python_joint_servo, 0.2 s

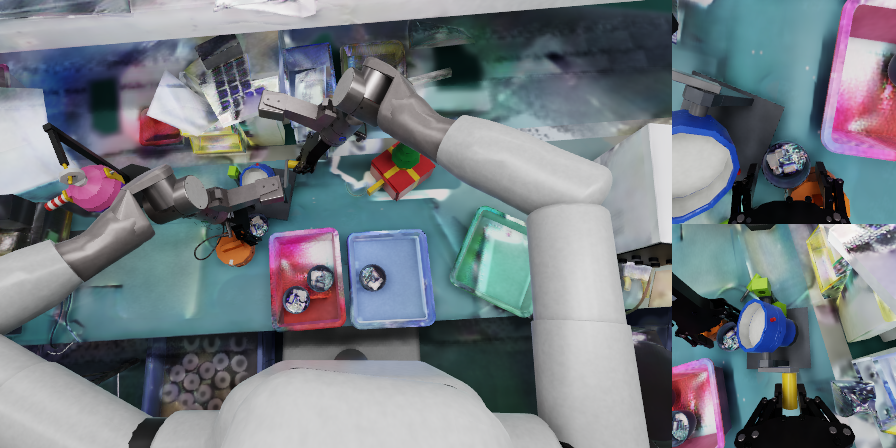R joints 88 5 -110 -55 70 35 44, 479 113 118, -8 52 -85, 97 -14 -18, 18. L joints -79 67 104 -110 -35 44 -40, 362 226 48, 7 -25 -96, -97 -26 0, 69. Camera 138 3 855, 27 4 -96, 1 -100 -4
right.servo_j([1.534, 0.091, -1.918, -0.964, 1.213, 0.605, 0.762])
right.gripper.move(0.018)
left.servo_j([-1.378, 1.162, 1.809, -1.928, -0.611, 0.774, -0.690])
left.gripper.move(0.069)

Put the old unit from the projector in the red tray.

right.gripper.move(0.000)
left.servo_j([-1.368, 1.155, 1.810, -1.922, -0.613, 0.767, -0.681])
left.gripper.move(0.070)
